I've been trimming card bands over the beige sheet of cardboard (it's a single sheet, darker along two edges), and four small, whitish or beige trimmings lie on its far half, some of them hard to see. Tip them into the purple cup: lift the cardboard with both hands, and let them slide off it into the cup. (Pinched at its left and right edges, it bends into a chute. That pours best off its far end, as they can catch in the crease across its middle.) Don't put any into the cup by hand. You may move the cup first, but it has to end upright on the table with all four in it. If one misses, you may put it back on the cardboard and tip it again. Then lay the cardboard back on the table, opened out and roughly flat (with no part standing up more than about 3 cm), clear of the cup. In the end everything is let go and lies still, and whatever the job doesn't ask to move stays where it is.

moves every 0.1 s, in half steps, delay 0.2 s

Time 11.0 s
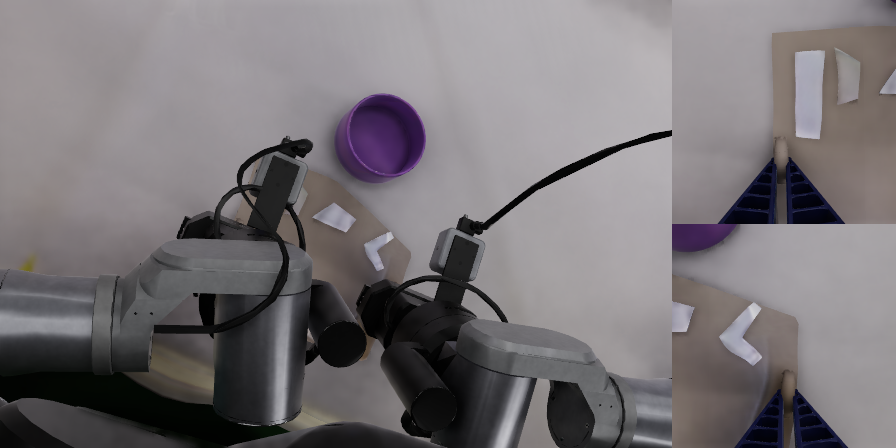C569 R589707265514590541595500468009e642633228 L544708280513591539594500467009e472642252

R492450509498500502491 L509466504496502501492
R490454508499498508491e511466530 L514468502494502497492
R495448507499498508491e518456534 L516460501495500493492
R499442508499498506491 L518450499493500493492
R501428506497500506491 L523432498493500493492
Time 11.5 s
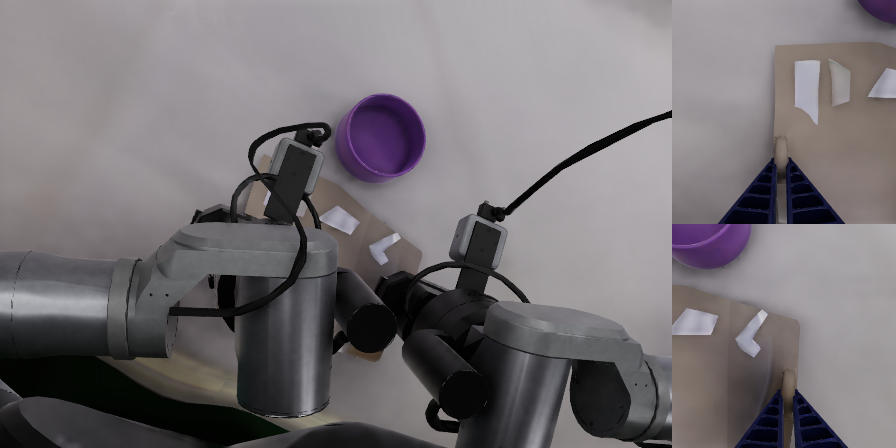C569 R589696265513592537595500468009e643628234 L545700280512592536594500467009e475642256

R507416505495500505491e516444535 L527420499493500495492
R506422509e520436536 L530428501493500495492e526442602
R510434514499500504491 L529438509497502495492
R511454518 L530460514497502491492
R511466528499500506491e525444511 L535474521496500489492
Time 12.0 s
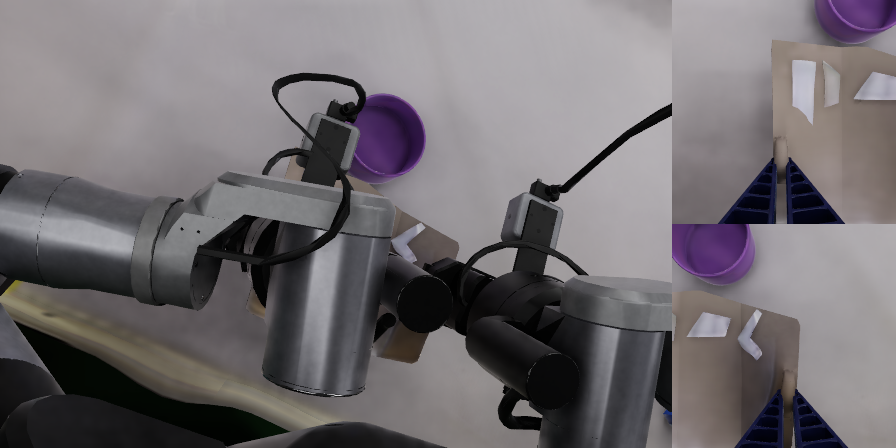C569 R591678265510594532595501468009e648616241 L550684278516595528595493469009e480636269

R509472538499500506491e524436512 L537480529492498488492e501460539
R512470549501500504491 L542480538494498487492e498450544
R504472545 L532482538496498489492
R499476538499502506491e506456513 L530484528494498489492
R490478531499500506491e501452514 L523486518494498487492
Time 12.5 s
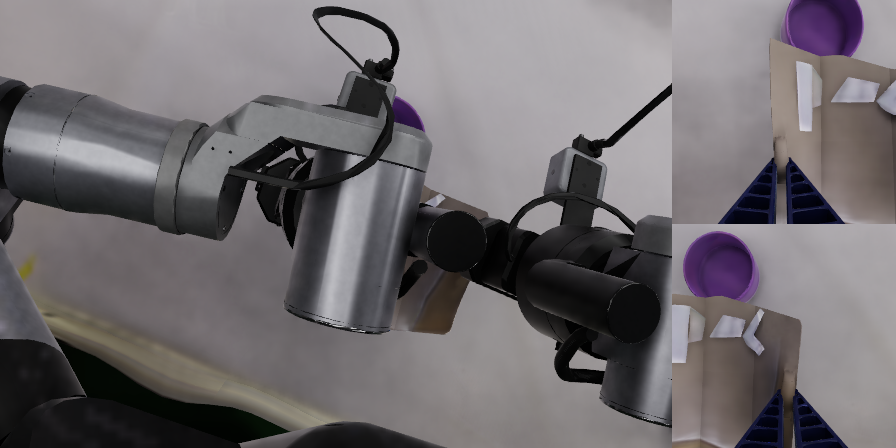C569 R595670273507595531595504468009e653604243 L559678284525594523594483470009e481627279

R489478525499500504491 L520486512494498487492e483474513
R487484514 L513490504494498491492e485472516
R487486514 L509492506497500493492
R489492506e497480508 L506496501
R493496503e499482504
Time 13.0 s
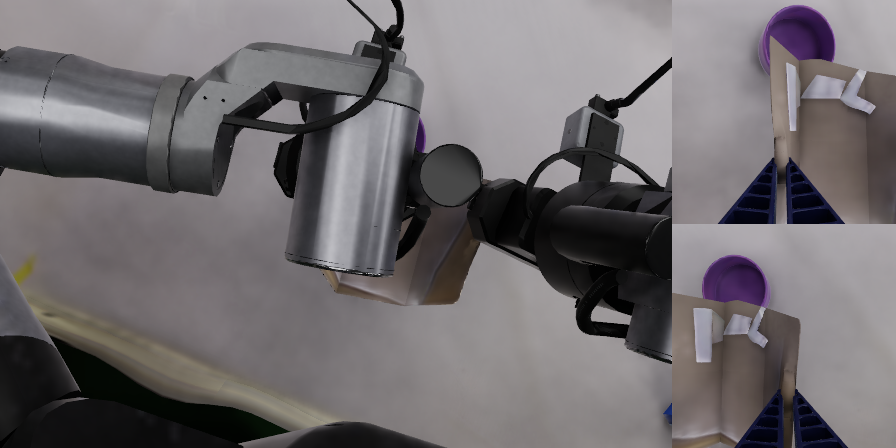C569 R594665279504595530594507467009e653597245 L564675287534592518592472473009e479623281

hold
R496500499
R496500499
R496500501
hold
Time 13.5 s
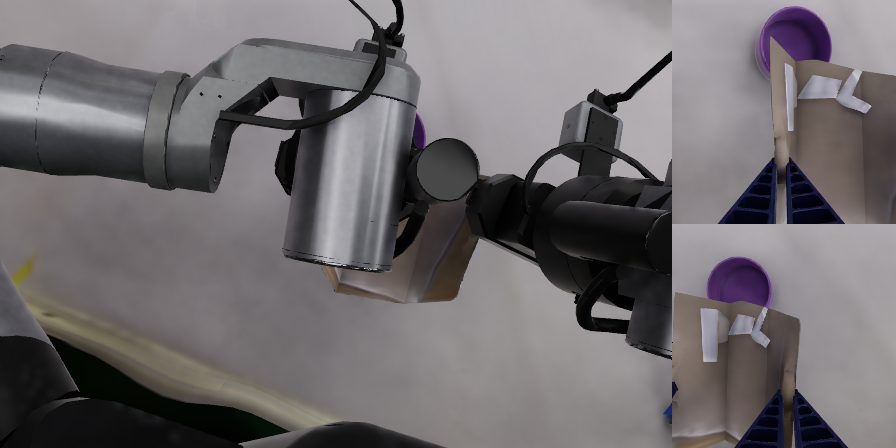C569 R593665280504595530594507467009e653595246 L564675287535592518592471473009e478623281

hold
hold
hold
hold
R490494512495500503491 L498498510495500503492
R481488525489500506491 L495496517491500504492
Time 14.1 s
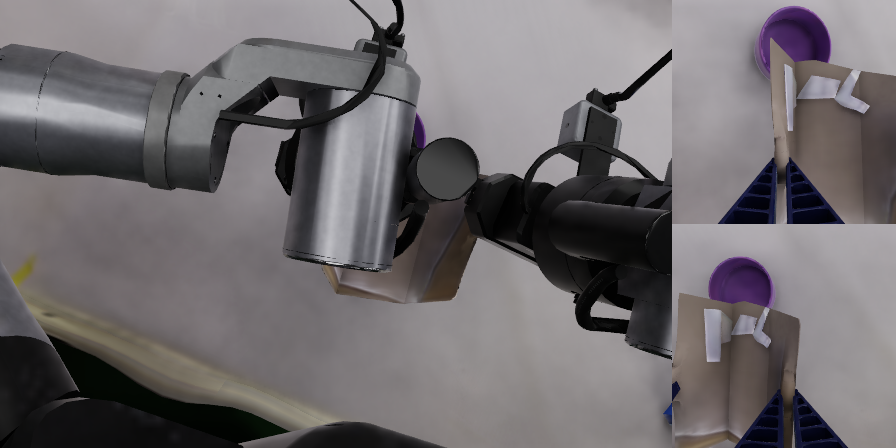C569 R593665280503595530594507467009e652595246 L565675287535592518592471473009e479622281

R478480541486502508491 L495490528487498506492
R480480545484502507491 L492490531482498507492
R493484541482502509491 L499488530482498509492
R504488533480504511491e488478512 L504488525480498509492e528468527
R510492526482504507491e490478510 L507488519484500507492e526466527
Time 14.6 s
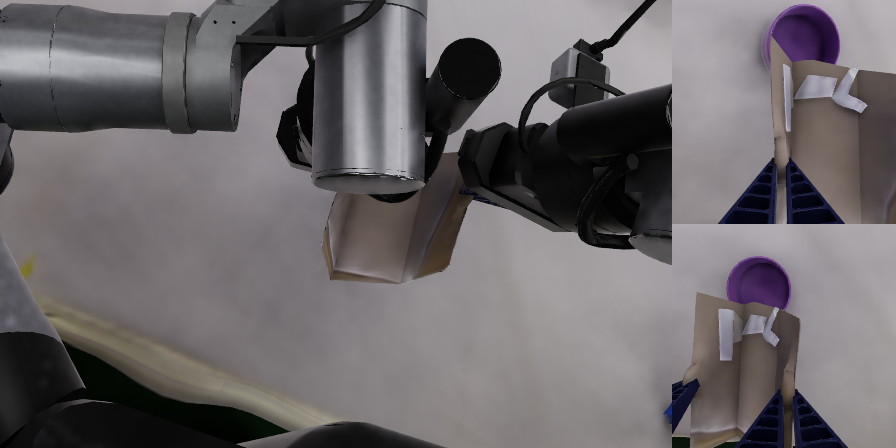C569 R588661287498598518594508467009e648593250 L563673291530595506593472476009e481619284

R512492524487502504491 L502492521488500508492
R506498509491502503491 L501498508493500505492
R503498505 L499500504
hold
hold
